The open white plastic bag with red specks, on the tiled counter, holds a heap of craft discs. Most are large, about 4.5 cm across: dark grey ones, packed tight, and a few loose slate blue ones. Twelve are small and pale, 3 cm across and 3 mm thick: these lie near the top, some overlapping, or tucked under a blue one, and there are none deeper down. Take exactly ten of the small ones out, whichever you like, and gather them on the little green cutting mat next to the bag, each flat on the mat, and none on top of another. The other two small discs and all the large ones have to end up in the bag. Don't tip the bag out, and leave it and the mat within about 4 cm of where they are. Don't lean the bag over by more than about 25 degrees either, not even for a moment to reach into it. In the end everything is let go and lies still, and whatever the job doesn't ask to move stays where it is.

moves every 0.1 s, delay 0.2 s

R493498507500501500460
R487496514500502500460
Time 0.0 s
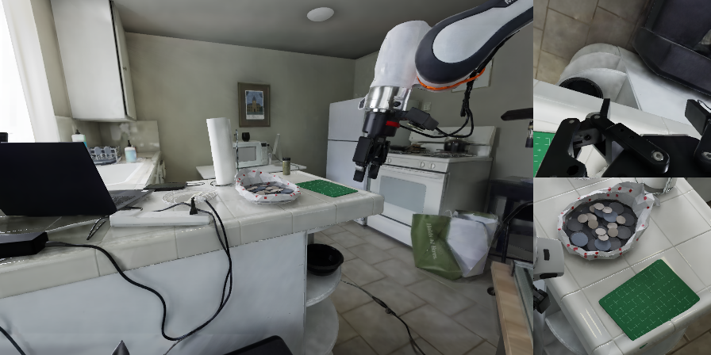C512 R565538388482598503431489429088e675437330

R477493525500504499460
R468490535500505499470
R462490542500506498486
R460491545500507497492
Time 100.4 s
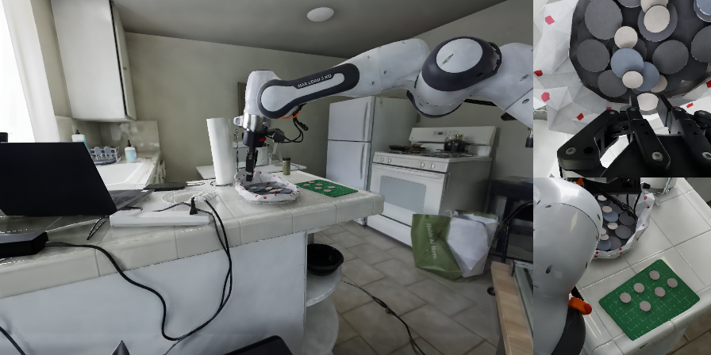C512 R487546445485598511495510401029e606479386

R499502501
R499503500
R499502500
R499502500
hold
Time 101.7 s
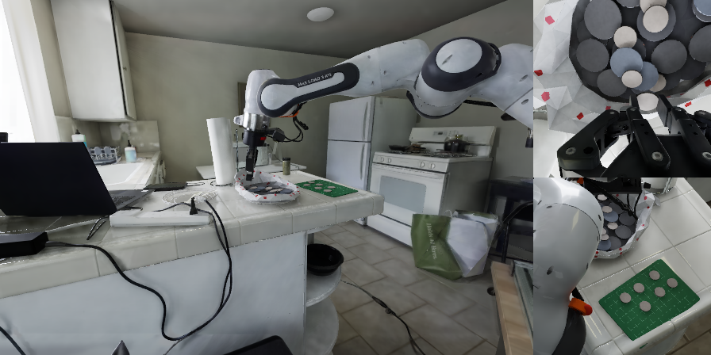C512 R488547446485598510495509401029e608478387

R560499500500501497490
R551497496501501496490
R553498493501501496490
R554499492500502496490
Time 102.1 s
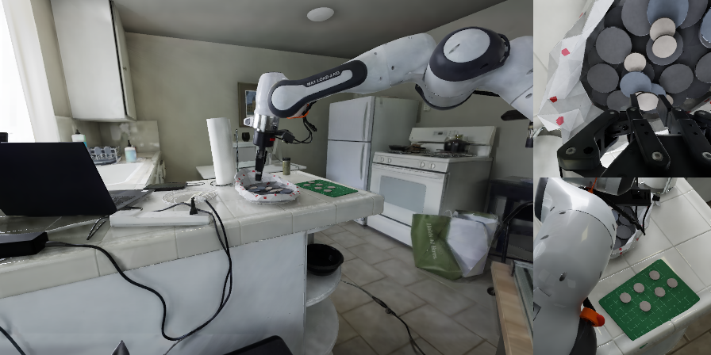C512 R498547450485599508494507400029e615472389

R559501494500502496490
R551501496500502496490
R554501497500502496490
R555501496500502496490
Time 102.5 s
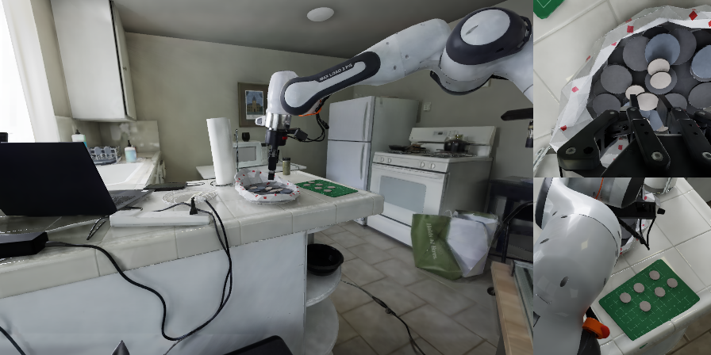C512 R511547450489599506492505400029e623463388

R559502496500502496490
R551501496501502497490
R554501497500502497490
R556502496500503497490
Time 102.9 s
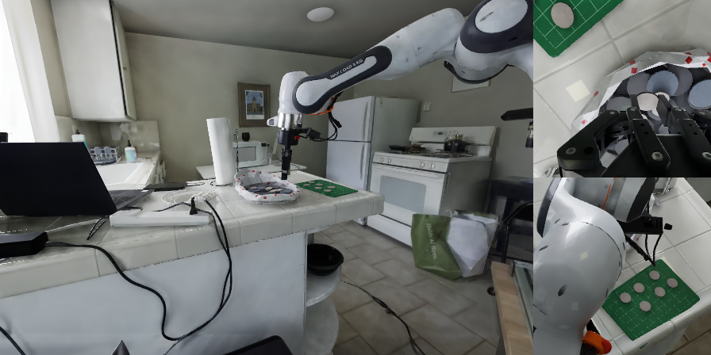C512 R522548451491600504491504400029e629458386

R561502497500503496490
R552502497501503497490
R553502497501503497490
R555503496500503497490
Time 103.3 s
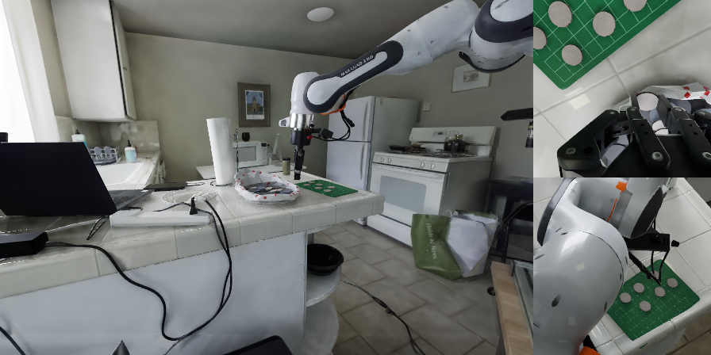C512 R534548452494600503489502401029e634453384

R560504496500503497490
R552503497501503497490
R554503497501503497490
R556504497501503497490
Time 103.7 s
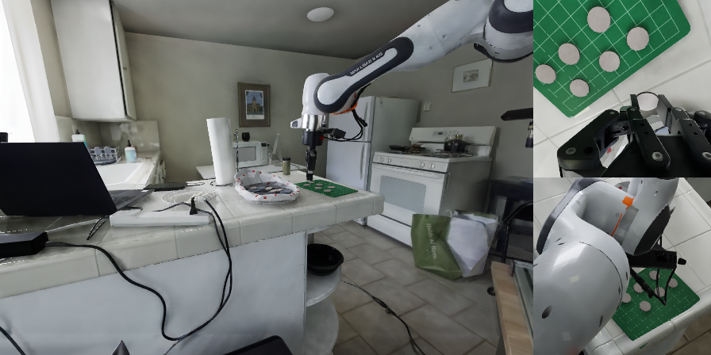C512 R545549453496600501488500401029e639450381

R557504497501503497490
R558508498501503497490
R555510498501503497490
R549510497501503497490
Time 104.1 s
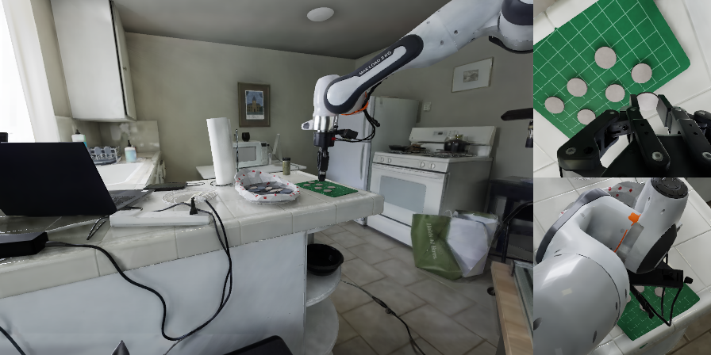C512 R557551453498600499487499401029e643447378

R540513497502503498490
R533513496502503498490
R528513496502502499490
R524510496502502499490
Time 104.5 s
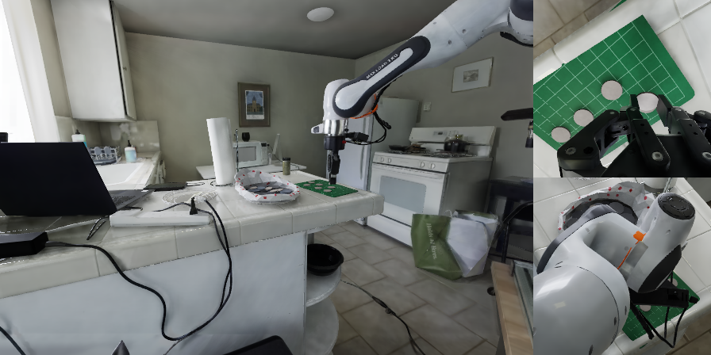C512 R565555454499600498486498401029e645445376

R522509497502502499490
R519508497502502499490
R518507497502502499490
R517506497502502499490
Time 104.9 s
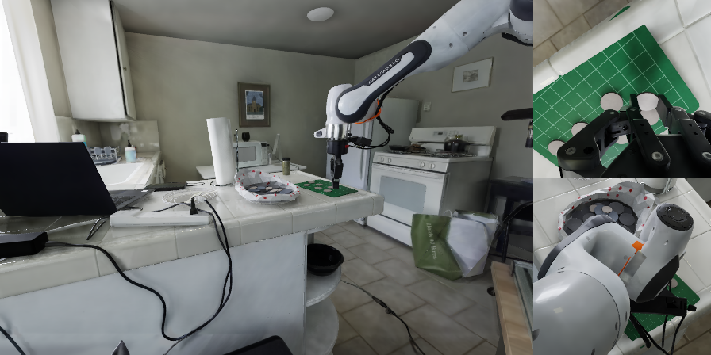C512 R567558454499600498485498401029e646445376

R516505498502502499490
R516504498502502499514
R515503499502502499513
R515500499502502499513
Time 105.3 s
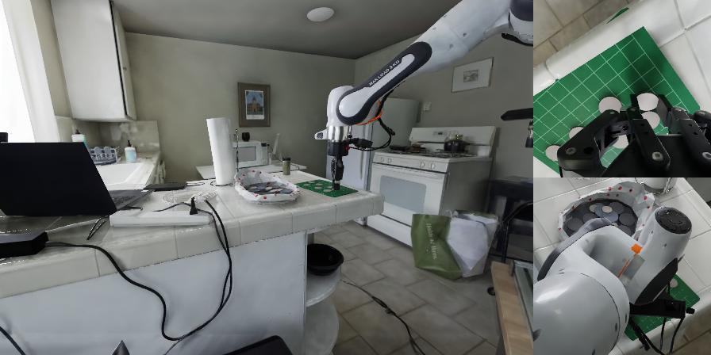C512 R567559453499600498485498401029e646445376

R515497499502502499500
R515497499502502499500
R515497499502502499500
R515497499502502499500
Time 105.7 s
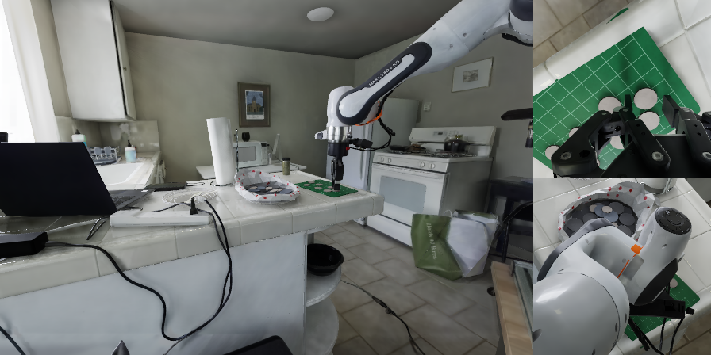C512 R568559453499600498485498401042e646445375

R515497499502502499500
R514498498
R511499497
R507499496
R502500497
hold
